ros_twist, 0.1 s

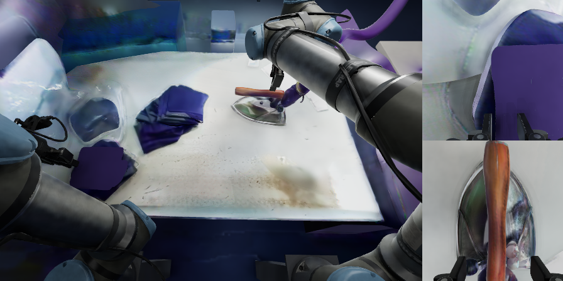R 663 -219 165, 0 0 -100, 99 -13 0, 70. L 347 510 75, -1 -34 -94, 0 -94 34, 30. Camera 76 2 746, 49 2 -87, 2 -100 -1

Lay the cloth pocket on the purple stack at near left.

right_twist: {linear: {x: 0.000, y: 0.000, z: 0.000}, angular: {x: 0.00, y: 0.00, z: 0.00}}
right_gripper: {position: 0.070}
left_twist: {linear: {x: 0.002, y: 0.028, z: 0.064}, angular: {x: 0.00, y: 0.00, z: 0.00}}
left_gripper: {position: 0.030}
